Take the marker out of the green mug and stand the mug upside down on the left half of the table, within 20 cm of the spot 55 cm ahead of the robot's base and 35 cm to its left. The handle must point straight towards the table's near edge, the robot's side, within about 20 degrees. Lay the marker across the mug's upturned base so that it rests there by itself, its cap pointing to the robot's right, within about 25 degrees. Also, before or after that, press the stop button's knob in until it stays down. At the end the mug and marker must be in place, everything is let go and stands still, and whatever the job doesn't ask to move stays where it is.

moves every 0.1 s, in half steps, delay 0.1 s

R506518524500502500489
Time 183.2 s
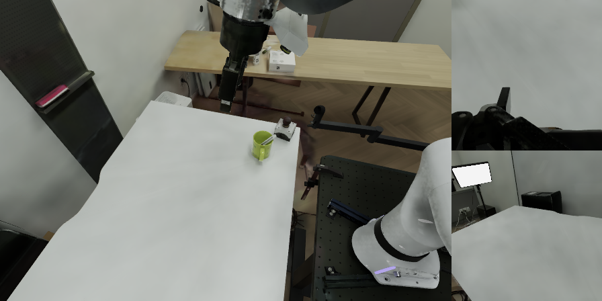C552 R508584347485599496478493403084e628519301

R513536546500504497489
R519552570500506497491
R516546564
R515550568504502498489
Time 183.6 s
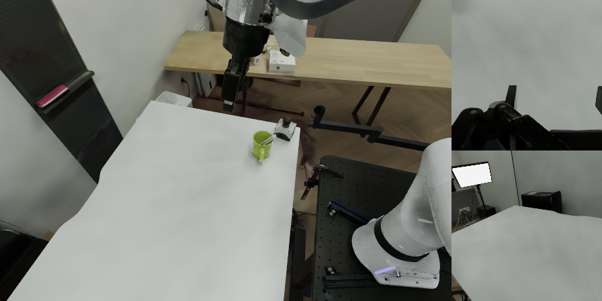C552 R510589352486599496474492404073e627519301

R516550570504502498489
R518554577504502498491
R516544564
R517546568504500498489
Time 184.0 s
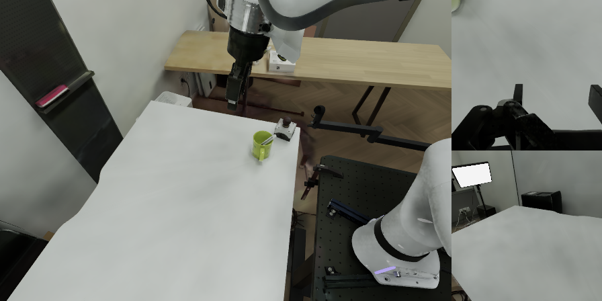C552 R512596362487599496471492405062e624518303

R518548571504500498489
R521554579505500497491
R517544565
R520546568505500497490
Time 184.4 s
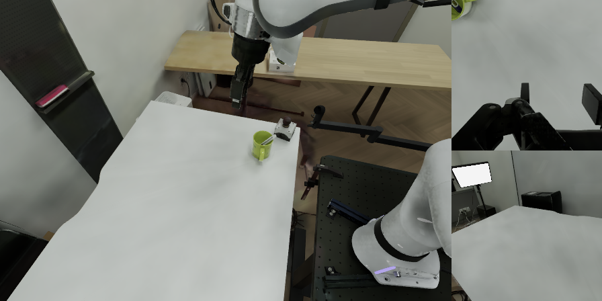C552 R515603371488599496469493405051e620518305

R520548571504502498490
R525554578504502498492
R522544567
R524546566503500497491
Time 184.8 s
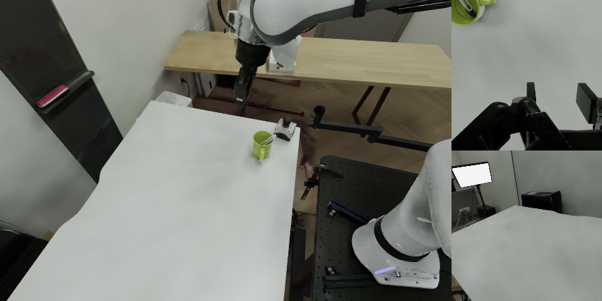C552 R518610380490599497466494406041e616518308

R524548566503500497491
R528552572503502497494
R522542559
R526544562503502500493
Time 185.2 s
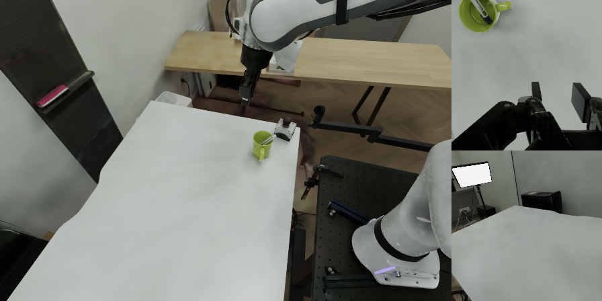C552 R523618389492600498464495407032e612519311

R527544563503502500492
R533550569502502501493
R526540555
R529544558500500500494
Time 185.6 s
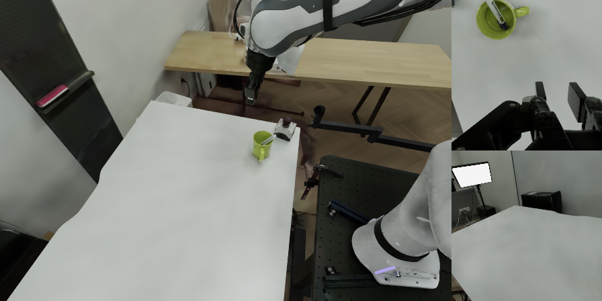C552 R528624398494600499462497408024e608520313

R532546557500502500494
R537550564500502500494
R528540556
R534540559502502501495
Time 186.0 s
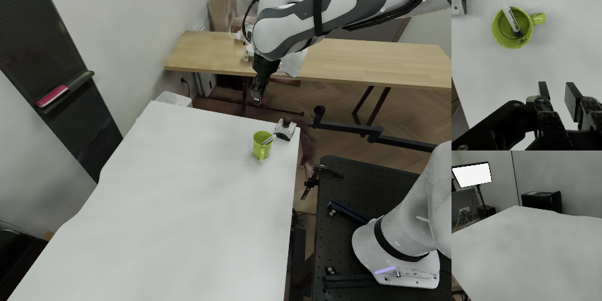C552 R534632405495600499460497409019e604521317

R534540561502502501495
R540544567502502501500
R532536557
R537538558501502498500
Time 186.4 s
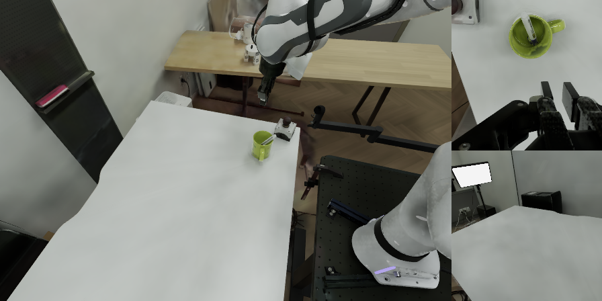C552 R540638412496600499457497410014e601522320

R540540561
R546544566501502498500
R535536557
R539538558500502500493
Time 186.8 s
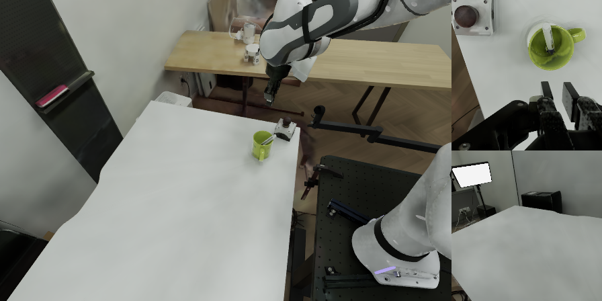C552 R548645419497600499455498410014e597524324

R541540562502502501493
R548544566503502500495
R539536558
R542538558501502498500
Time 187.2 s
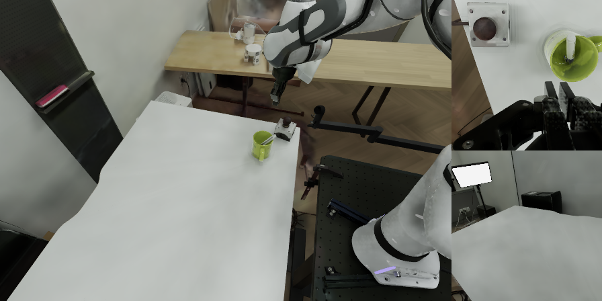C552 R555651425498600499453498412006e594527329

R542540561
R546544566503502500500
R541538560
R536534556503500500493
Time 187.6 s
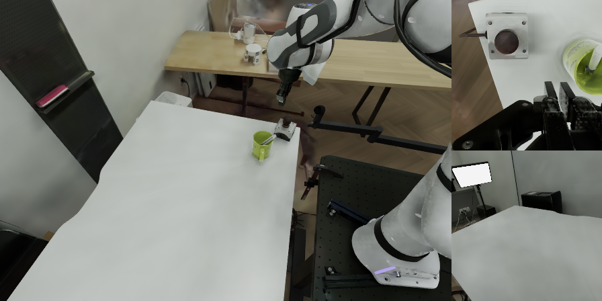C552 R562657432499600499451499413007e591530334

R527528548503500500493
R522524545502500501495
R517520541
R515516537
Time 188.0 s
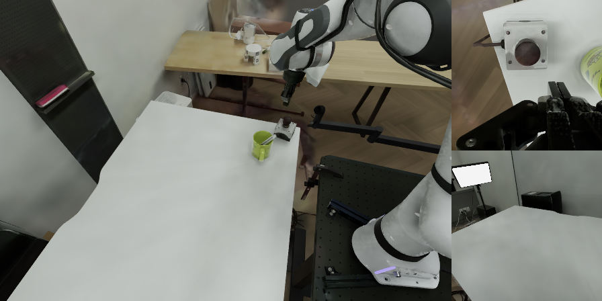C552 R568662437500600499450499414000e589533338

R511514533
R506512529502498501500
R503510527
R502510525
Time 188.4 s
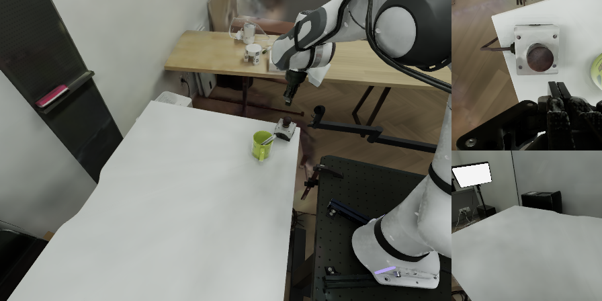C552 R571664440501600499449500414000e588536341

R505510525
R502506523
R499504520
R494500516
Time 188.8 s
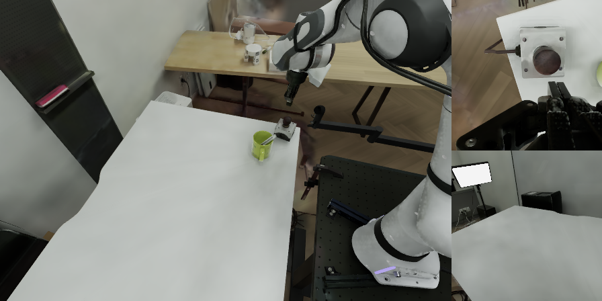C552 R573666441502600499449500414000e587537342

R491500513
R491498513
R492500512
R495500512
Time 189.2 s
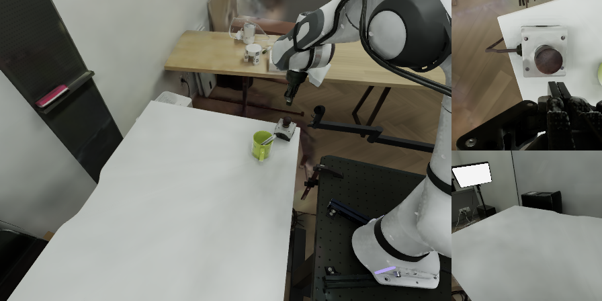C552 R572666442501600499450500414000e587537343

R498500509
R499500504
hold
hold
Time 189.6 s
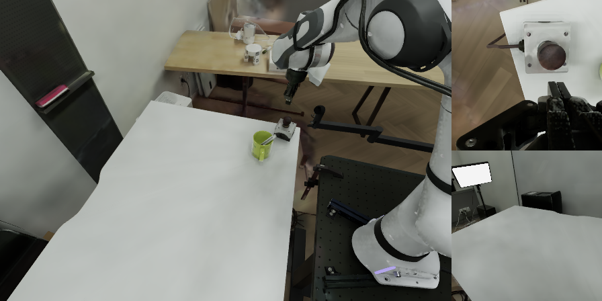C552 R572666443500600499450500413000e587537344

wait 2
R503508497
R504516495
R505518494
R507524492
R506526490
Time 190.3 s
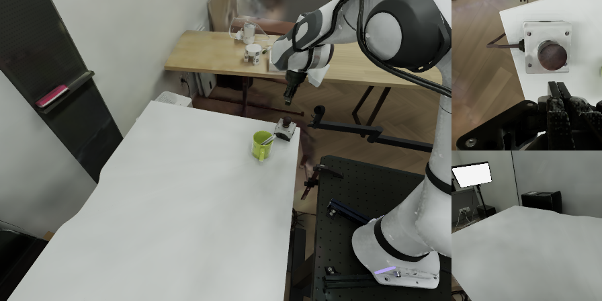C552 R572667443500600500450500413000e587538344

R508522488
R509524487
R509524487
R508520485
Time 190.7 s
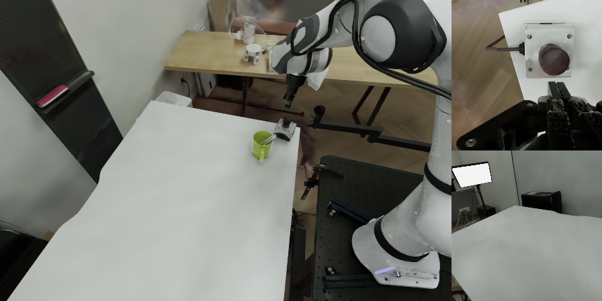C552 R572671443500600500450500413000e586539345

R508522485
R508522485
R508520485
R509522487
